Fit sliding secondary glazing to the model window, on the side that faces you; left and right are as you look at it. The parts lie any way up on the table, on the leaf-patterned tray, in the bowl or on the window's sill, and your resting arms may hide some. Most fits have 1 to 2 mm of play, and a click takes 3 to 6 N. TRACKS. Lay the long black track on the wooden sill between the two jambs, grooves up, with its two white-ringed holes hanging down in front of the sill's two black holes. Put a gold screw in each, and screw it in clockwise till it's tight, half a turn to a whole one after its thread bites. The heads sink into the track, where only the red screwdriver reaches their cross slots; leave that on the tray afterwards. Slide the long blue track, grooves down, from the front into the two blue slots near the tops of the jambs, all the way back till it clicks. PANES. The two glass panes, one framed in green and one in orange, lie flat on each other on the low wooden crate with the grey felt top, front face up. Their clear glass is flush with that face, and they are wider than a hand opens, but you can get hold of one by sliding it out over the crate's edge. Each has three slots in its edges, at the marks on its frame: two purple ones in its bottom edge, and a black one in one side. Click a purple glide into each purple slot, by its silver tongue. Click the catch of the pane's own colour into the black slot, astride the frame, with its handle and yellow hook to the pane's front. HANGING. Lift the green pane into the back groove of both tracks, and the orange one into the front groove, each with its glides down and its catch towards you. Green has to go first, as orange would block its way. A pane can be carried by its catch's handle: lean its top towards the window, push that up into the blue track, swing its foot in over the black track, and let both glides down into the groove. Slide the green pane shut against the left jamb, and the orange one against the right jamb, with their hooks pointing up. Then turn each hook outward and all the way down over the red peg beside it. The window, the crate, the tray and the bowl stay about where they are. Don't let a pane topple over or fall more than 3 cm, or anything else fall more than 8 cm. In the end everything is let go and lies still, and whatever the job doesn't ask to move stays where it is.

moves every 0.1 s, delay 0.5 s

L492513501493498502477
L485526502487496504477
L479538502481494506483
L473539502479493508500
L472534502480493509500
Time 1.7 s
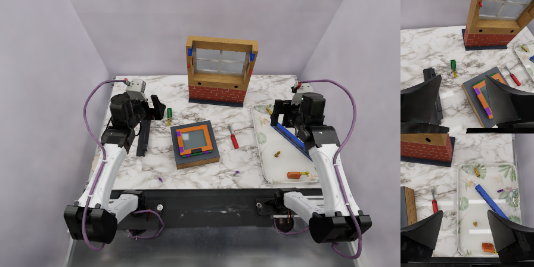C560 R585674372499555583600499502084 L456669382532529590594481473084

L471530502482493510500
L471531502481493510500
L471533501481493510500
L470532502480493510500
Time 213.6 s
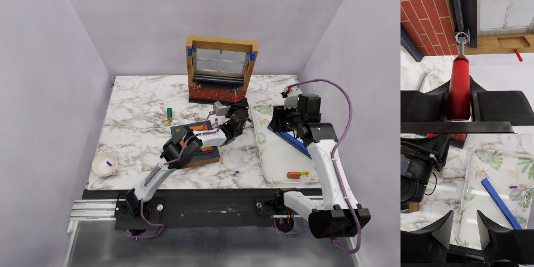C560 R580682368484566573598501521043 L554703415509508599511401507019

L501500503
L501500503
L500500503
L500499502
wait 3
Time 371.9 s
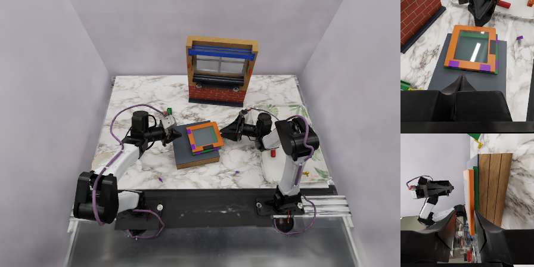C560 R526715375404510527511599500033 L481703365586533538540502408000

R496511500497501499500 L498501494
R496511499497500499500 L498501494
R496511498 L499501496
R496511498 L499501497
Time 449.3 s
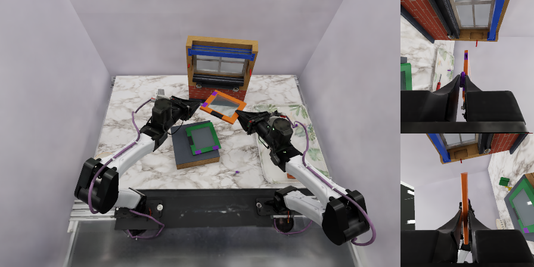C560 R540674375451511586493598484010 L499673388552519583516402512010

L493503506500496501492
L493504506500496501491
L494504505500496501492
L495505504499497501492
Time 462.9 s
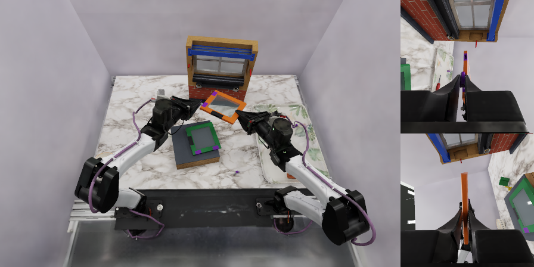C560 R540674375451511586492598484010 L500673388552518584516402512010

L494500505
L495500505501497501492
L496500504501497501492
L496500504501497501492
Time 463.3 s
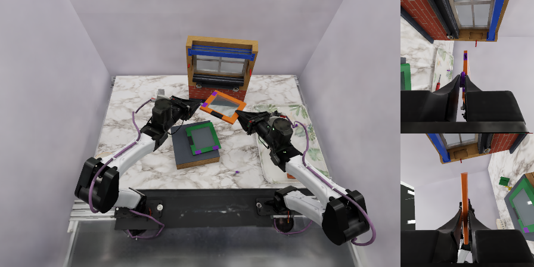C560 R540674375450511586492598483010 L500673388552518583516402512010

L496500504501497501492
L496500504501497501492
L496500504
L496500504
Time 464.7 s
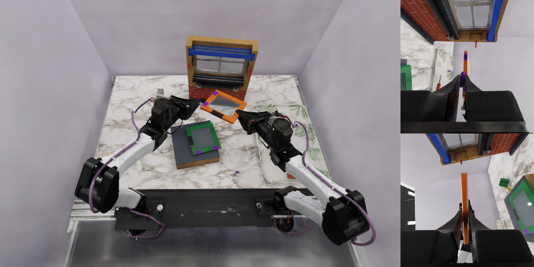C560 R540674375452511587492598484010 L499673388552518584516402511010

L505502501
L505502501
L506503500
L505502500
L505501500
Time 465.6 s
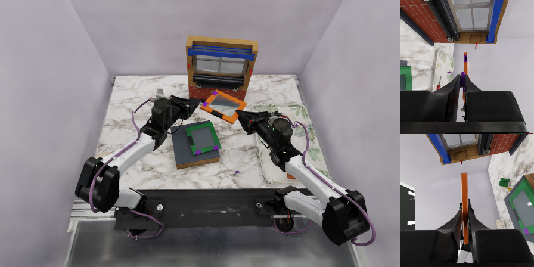C560 R540674375452511587492598484010 L499673389551518584516402511010

L502499499
hold
hold
hold
hold
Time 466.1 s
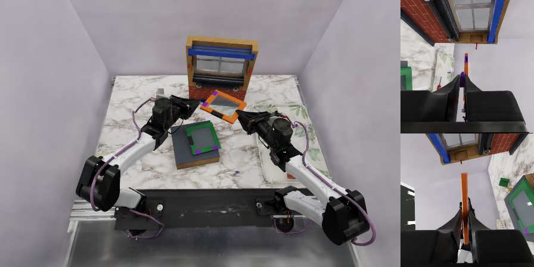C560 R540674375451511587492598484010 L499674390551518584516402511010

hold
L500501498
L500501497
L500501497
L499501498
L498501498
L498501498
L498501498
L498501499
L498501498
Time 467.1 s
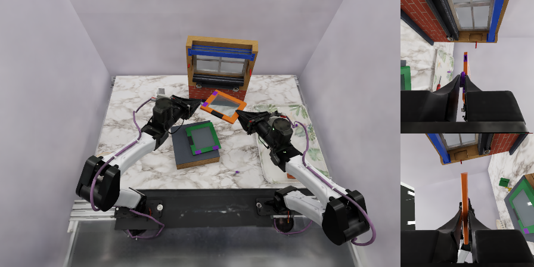C560 R540674375451511587492598484010 L500673389551518584516402511010

L498501498
L498501498
L498501499
L499503499
L500504499
L500504499
L500503500
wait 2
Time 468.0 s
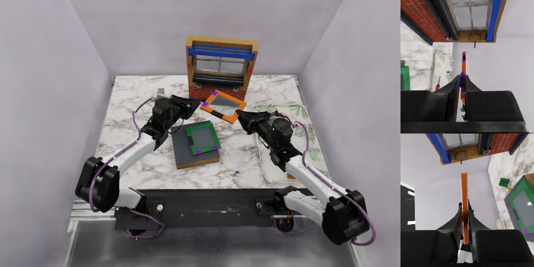C560 R540674375451511587492598484010 L500672389551517584516402510010

hold
L501501500
L502501499
L502501499
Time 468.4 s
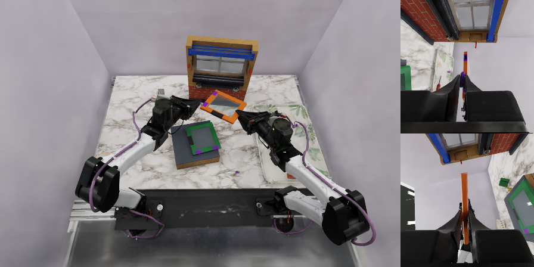C560 R540674375451511587492598484010 L499673389551518584516402511010

L503501499
L502501499
L502501499
hold
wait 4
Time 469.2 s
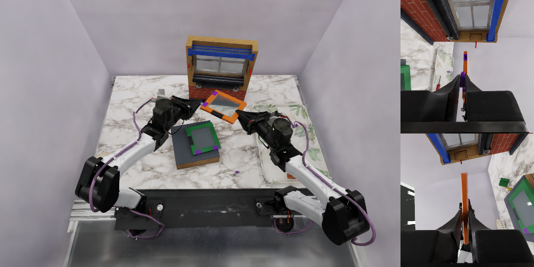C560 R540674375451511587492598484010 L500673389551518584516402511010

hold
L502501499
L503500499
L503500498
L503500498
L502500499
L502500499
L502500498
L502500499
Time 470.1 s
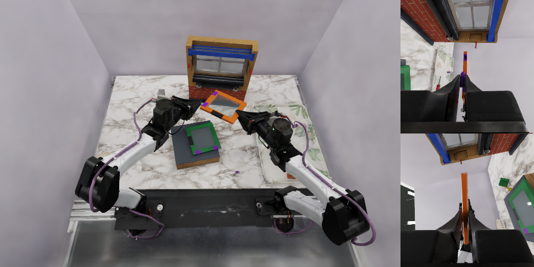C560 R540674375451511587493598483010 L500673388550518585516402511010

L502501499
hold
hold
hold
L499501501
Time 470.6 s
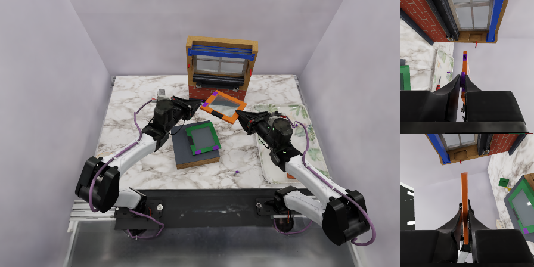C560 R540674375452511587493598483010 L500673388550518585516402511010

L496500502
L495501503
L494501504
L494501503
L493501504
L493501504
L493501505
L493501505
L494501505
L494501505
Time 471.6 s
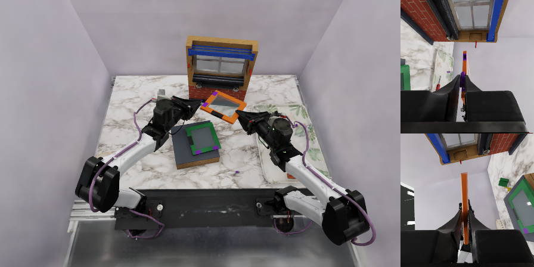C560 R540674375451511587493598483010 L500673388551518584516402511010

L494501505
L494501505
L496501504
L498501502
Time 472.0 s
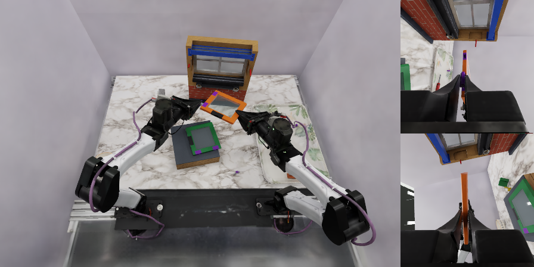C560 R540674375451511587493598483010 L500673388552518583516402511010

hold
hold
hold
L500500501499501499492
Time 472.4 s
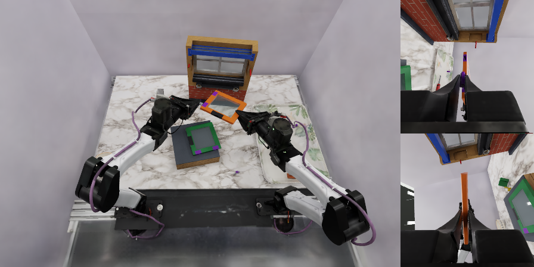C560 R540674375451511587493598483010 L499673389552518584516402511010

L499500500497501497492
L499499500496501495492
L499498499496501493492
L500497499496501494492
L500497499497500495492
L501498499498500496492
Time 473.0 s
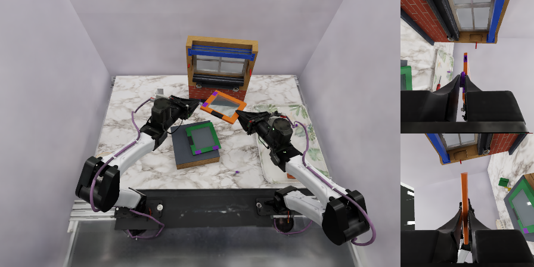C560 R540674375451511587493598483010 L498674389552518584516402511010

L501498499499500497492
L501498499499500497492
L500498500
hold
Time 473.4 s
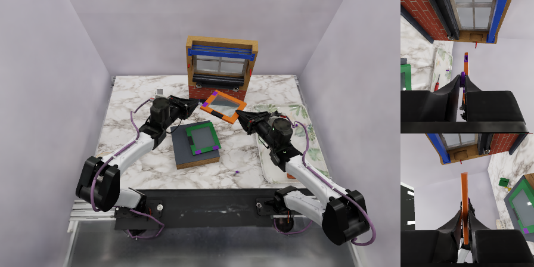C560 R540674375451511587493598484010 L498674389553519583513402514010

hold
hold
L501499499
L503498498
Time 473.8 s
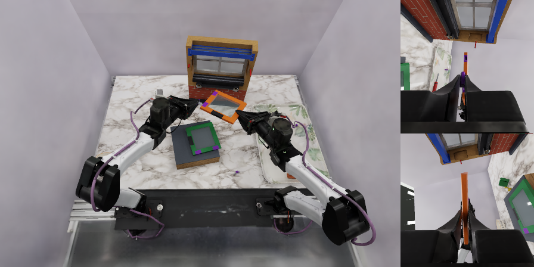C560 R540674375451511587493598484010 L498674389553519582511402515010

L503498498
L504497497
L503497497
L502497498
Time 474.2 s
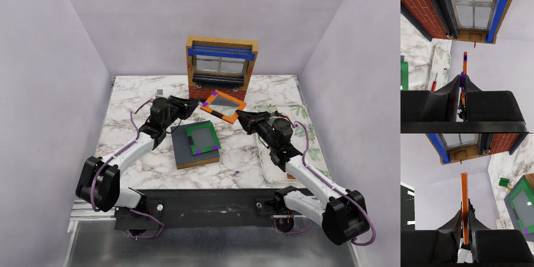C560 R540674375451511587493598484010 L498674389554519582510402516010

L502497498
L502497498
L502497498
L502497498
L501497499
L499498500
L499498500
L499498500
L499498500
L499497499
L499498499
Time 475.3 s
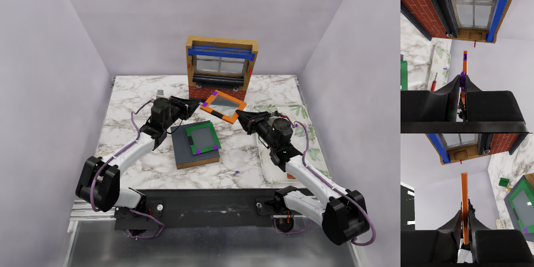C560 R540674375451511587493598484010 L499674389554519582510402516010

L500498499
hold
hold
hold
hold
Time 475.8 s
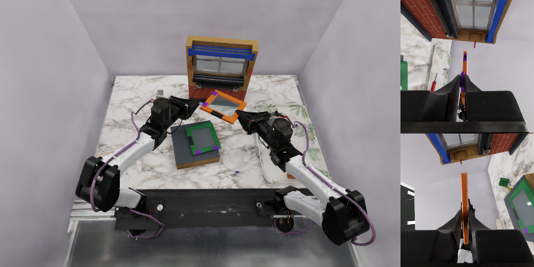C560 R540674375451511587493598484010 L499673389553518583510402516010

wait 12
L500502500
L500503501
L500503501
L500503500
L500503500
L500503501
L500503501
L500503501
L500503500
L501503500
L501501500
hold
hold
hold
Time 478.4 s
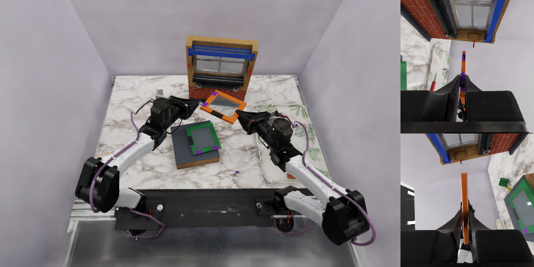C560 R540674375451511587493598484010 L499673389553518583510402515010

hold
hold
L502499500
L502499499
L503499499
L502499499
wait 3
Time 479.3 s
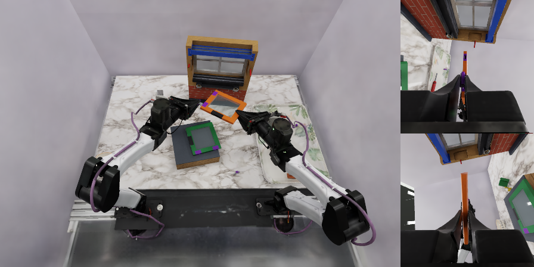C560 R540674375451511587493598484010 L499674389553518583510402515010

hold
hold
L500499500
L501499500
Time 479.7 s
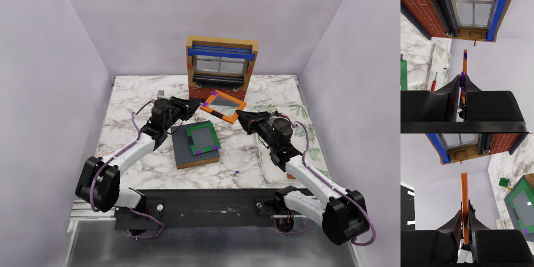C560 R540674375451511587493598484010 L500674388554518582510402515010

L502499499
L502499499
L502499499
hold
hold
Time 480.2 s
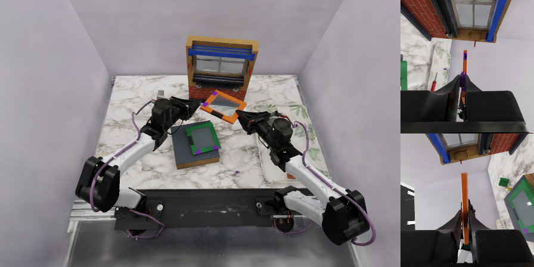C560 R540674375451511587493598484010 L500674388553518583510402515010

hold
hold
hold
L501499499
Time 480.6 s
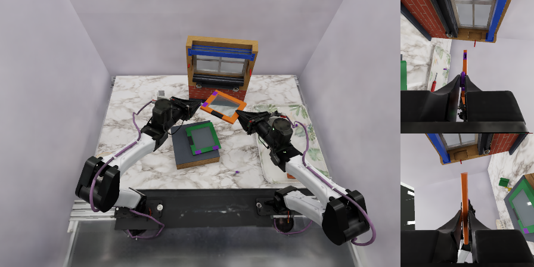C560 R540674375451511587493598484010 L500674388553518583510402515010

L502499499
L503499498
L503499498
L503499498
L501499499
L501500499
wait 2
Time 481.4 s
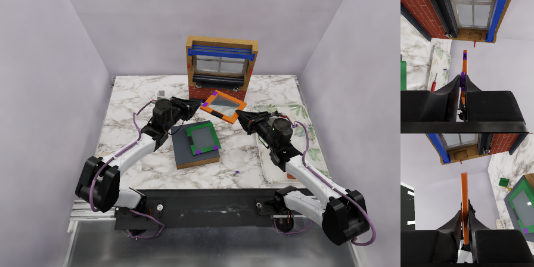C560 R540674375451511587493598484010 L500673388553518583510402515010

hold
L502500498
L504500497
L505500496
L506500495
L507500494
L507500495
L508499494
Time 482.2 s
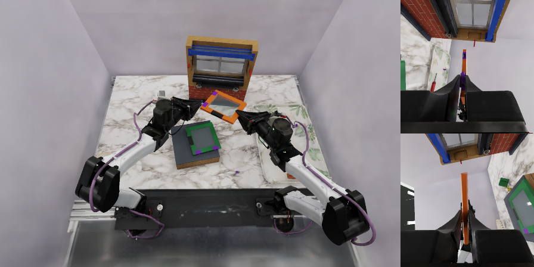C560 R540674375451511587493598484010 L501673388553518583510402515010

L509499492
L509500493499503500492
L507499494499503499492
L506499494499503499492
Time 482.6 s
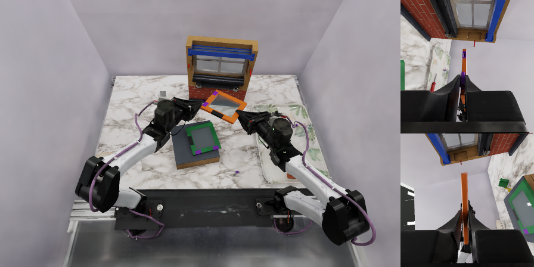C560 R541674375452511587493598484010 L502673388551518584510402515010

L506499494499503499492
L506500494499503499492
L506500494499503500492
L505499494499503500492
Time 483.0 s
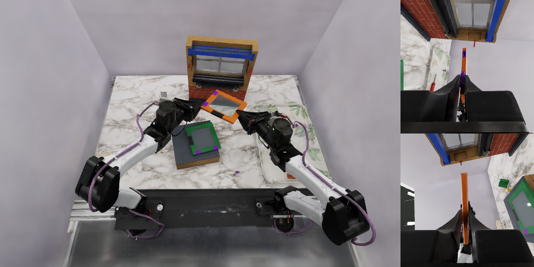C560 R541674376452511587493598484010 L503673387551518584510402515010

L505499495499503500492
L505499495499503500492
L505499495499503500492
L505499495500503500492
L505499495500503500492
L505499496500503500492
L502499498
L500499500500501500492
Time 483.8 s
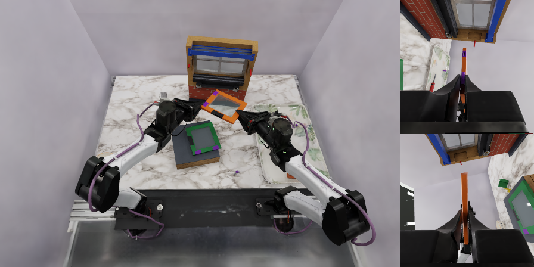C560 R541674376452511587493598484010 L503673387550518584509402515010

L498499502
L497500503500500500492
L497500503
L497500503
L497500502500500500514
L497500502500500500508
L497500502500500500507
L495498505
R504500503 L492498508501496500500
R504500503500503500491 L492498508501495500500
R504500503500503500491 L493498507501496500500
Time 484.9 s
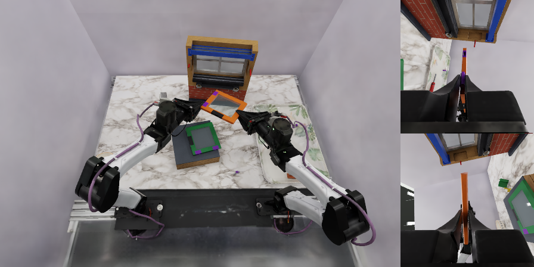C560 R540674375451511587493598484010 L503674387551519584510402516015

R504500503 L494498506501496500500
R504501503 L495498506501497500500
R503500502 L494498506501497500500
R502501502 L495498505
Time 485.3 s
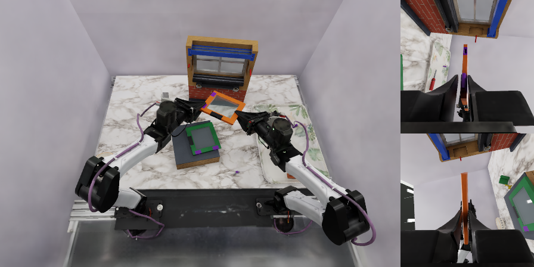C560 R539674374449511585493598484010 L504674385554519582510402516018

R502501501 L495498504
L496498503
L498498502
hold
L502498500
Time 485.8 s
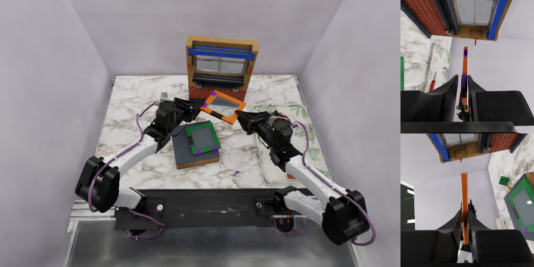C560 R540674375450511586493598484010 L503674386552519583510402516018

L502498500
L502498499
L502499500
L502498500
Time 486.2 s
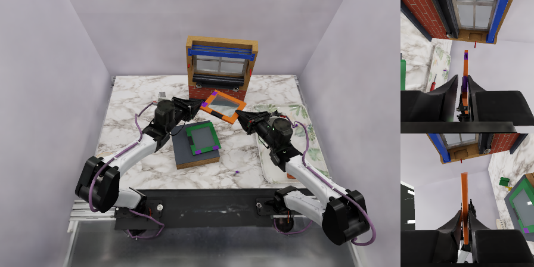C560 R540674375451510586493598484010 L501674388551519584509402517018

L501498500
L501498500
hold
L501499500500501500483
L501500500500500500483
L500500500500500500491
L500501500500500500492
L500501500500500500492
L500501500500500500492
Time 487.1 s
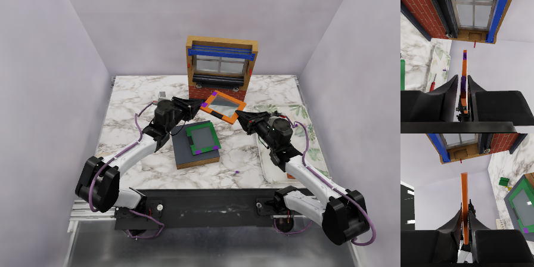C560 R540674375451511586493598484010 L501674388551519584509402516014

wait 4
L502501498
L504501497
L505501497
L505501496
L505501497
L506501496
L505501496
L505501496
L505501496
L505501496
L505501496
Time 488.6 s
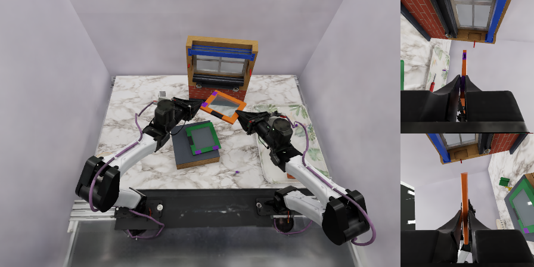C560 R540674375451510587492598484010 L501673388551518584509402516009

L504501496
L503501497
L503501497
L503501497
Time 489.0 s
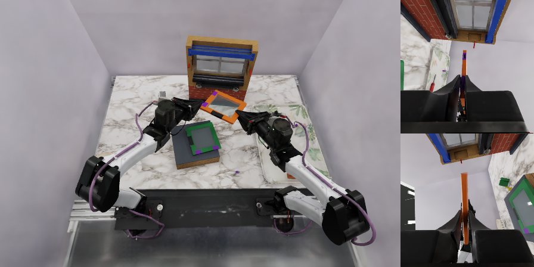C560 R540674375451510587492598484010 L501673388550518585509402516009

L503501497
L503501497
L502501497
L502501497
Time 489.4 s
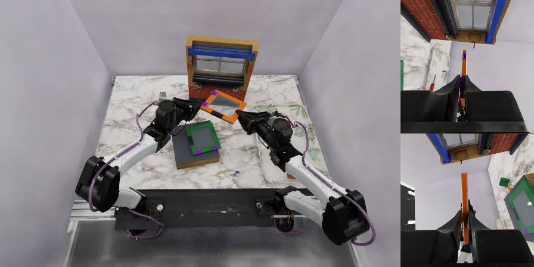C560 R540674375451510587492598484010 L502673388550518585509402516009

L502501497
L502501497
L502501497
L502501497
L502501498
L502501498
L502501498
L502501498
L502501498
L501501498
L501501498
L501501498
L501501498
